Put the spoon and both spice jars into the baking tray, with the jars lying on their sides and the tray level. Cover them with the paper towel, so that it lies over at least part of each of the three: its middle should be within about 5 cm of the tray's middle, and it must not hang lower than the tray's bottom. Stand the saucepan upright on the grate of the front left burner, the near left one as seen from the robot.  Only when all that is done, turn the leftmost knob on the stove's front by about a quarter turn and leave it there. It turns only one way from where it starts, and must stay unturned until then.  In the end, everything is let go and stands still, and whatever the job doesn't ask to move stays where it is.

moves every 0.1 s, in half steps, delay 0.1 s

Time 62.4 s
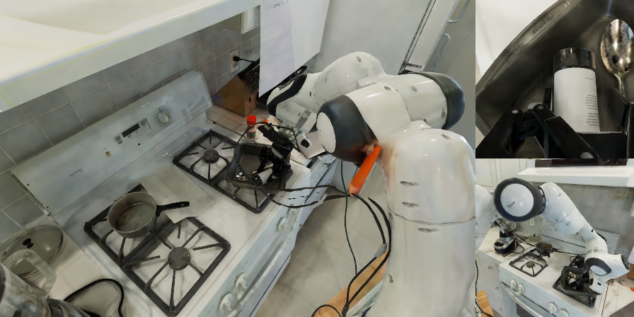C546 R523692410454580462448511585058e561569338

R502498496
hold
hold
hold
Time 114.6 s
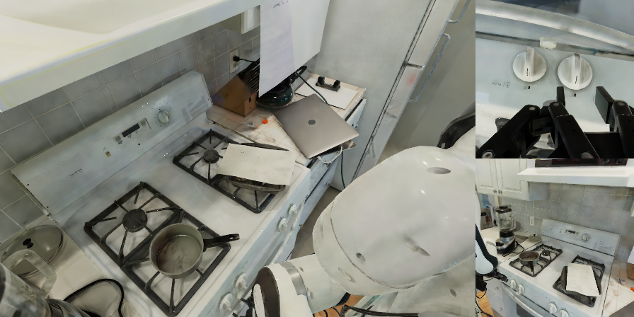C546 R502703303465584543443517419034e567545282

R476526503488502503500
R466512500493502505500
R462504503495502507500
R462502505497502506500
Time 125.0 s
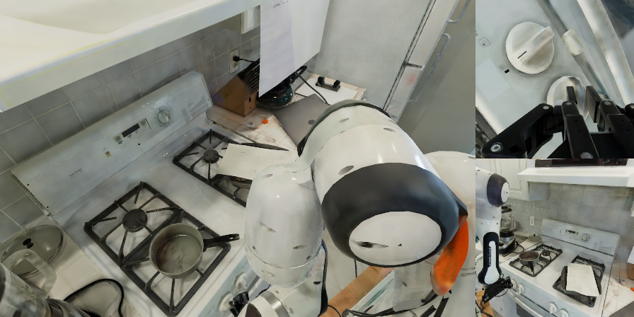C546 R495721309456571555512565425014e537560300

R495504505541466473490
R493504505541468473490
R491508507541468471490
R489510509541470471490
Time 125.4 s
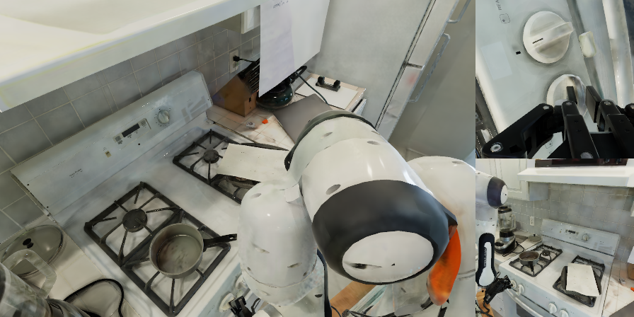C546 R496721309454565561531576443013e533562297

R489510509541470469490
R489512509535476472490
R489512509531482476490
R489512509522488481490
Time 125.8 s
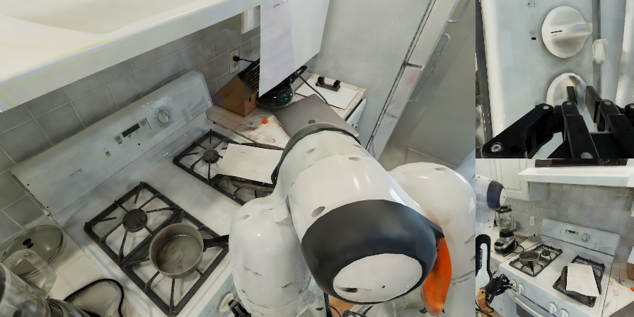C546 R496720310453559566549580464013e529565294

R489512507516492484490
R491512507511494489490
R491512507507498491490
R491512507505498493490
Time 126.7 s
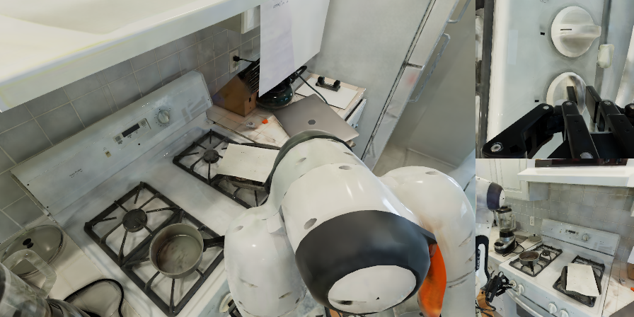C546 R496720310453557568554579472013e528566293

hold
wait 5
R500500500500500500517
R500500500500500500517
R500500500500500500517
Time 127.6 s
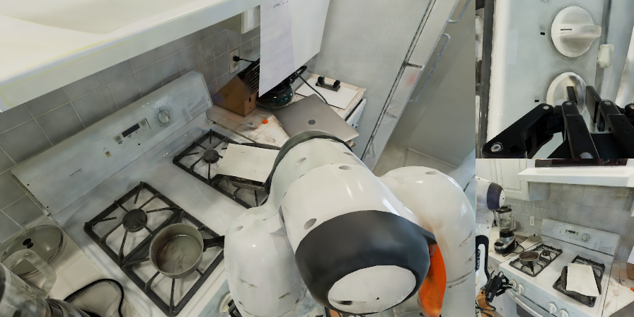C546 R496720310453557568554579472016e528566293

R500500498500500500511
R500500496
R499500494
R500502496
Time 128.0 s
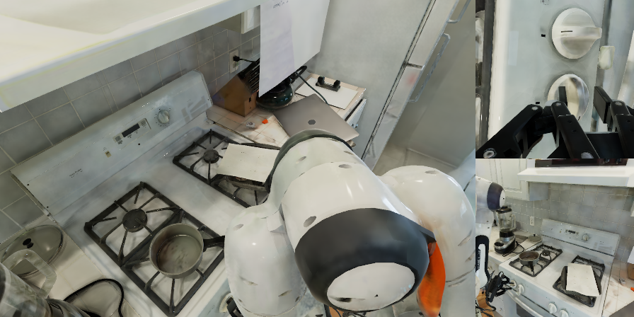C546 R495720310453556568554579471030e528566293

hold
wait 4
R515482488
R529462476
R541424471500500500536
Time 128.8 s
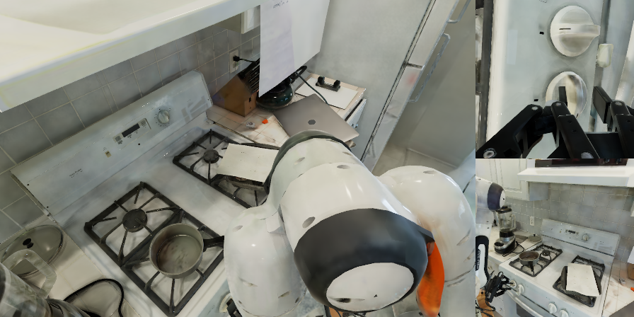C546 R496720308453557567554579471030e530564292

R545384472500500500536
R538374483502498502540
R532374494502498502540
R523406505502498504536
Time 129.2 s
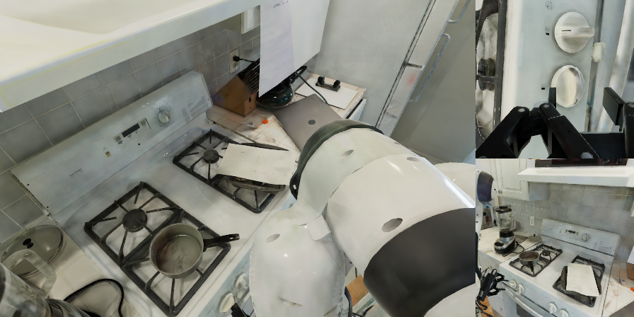C546 R501711303454558567555578470054e538557287

R517436510502498502527
R515464510500500502519
R515482506500500500511
R512492503
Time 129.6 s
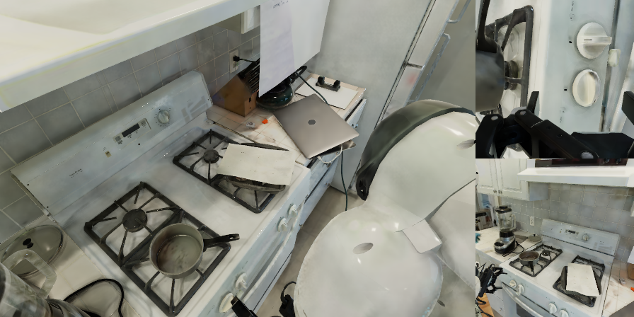C546 R502701304452555568553580473085e552549281

R510494501
R506494499
R504492500
R502494500
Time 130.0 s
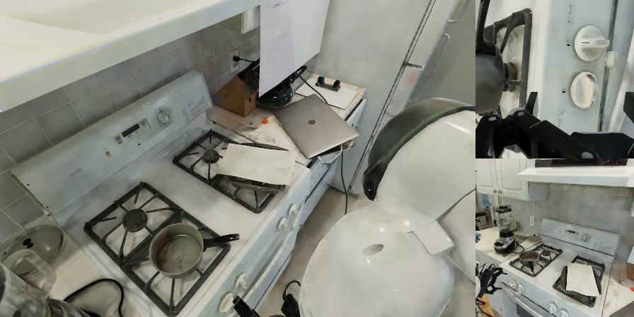C546 R503701304453556568554579472085e554549281

R500496500
hold
hold
hold
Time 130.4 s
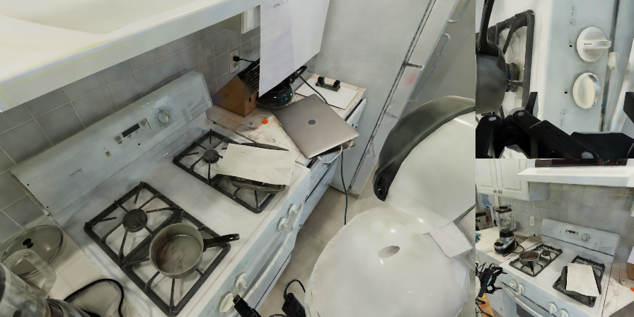C546 R503700304452556568554580472085e556548280

hold
hold
hold
hold
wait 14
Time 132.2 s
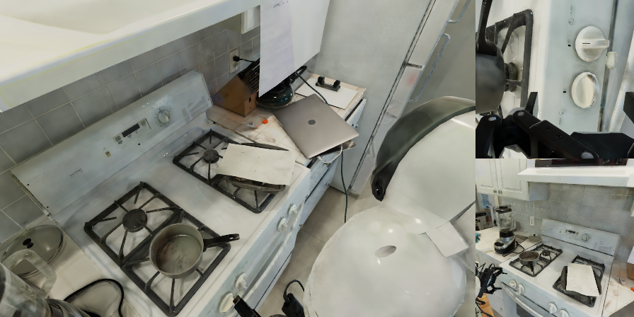C546 R503701304452556567554579472085e555548280

hold
hold
hold
hold
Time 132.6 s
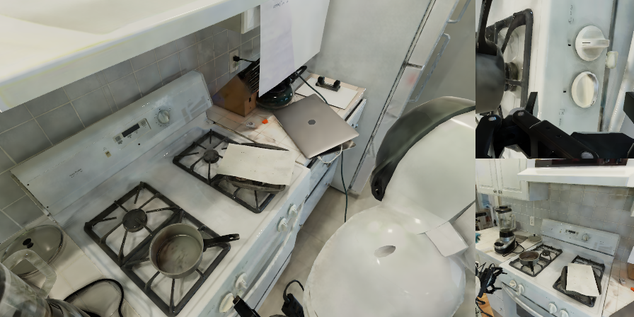C546 R503701304452556567554579472085e555548280

done
